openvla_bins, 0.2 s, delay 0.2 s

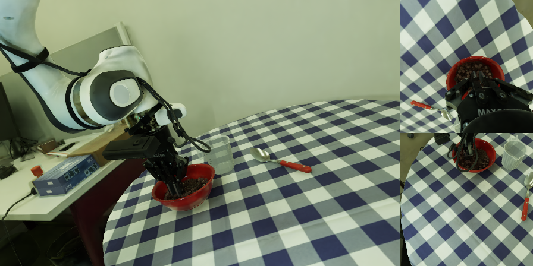R -56 138 657, 31 90 31, -81 8 58, 16. Camera 348, -32 -90 -30

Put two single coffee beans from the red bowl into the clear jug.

127 128 129 129 128 129 42
